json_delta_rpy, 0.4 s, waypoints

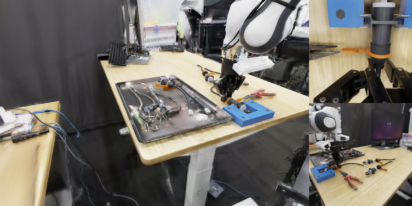R 480 -90 21, 2 -7 -100, 35 94 -6, 25. Camera 206 534 346, 66 -58 -48, -67 -74 -3

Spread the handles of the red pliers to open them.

{"arm": {"position": {"x": -0.8, "y": 6.2, "z": 63.4}, "rotation": {"roll": -2.3, "pitch": -3.4, "yaw": -0.1}, "grip": 0.49}}
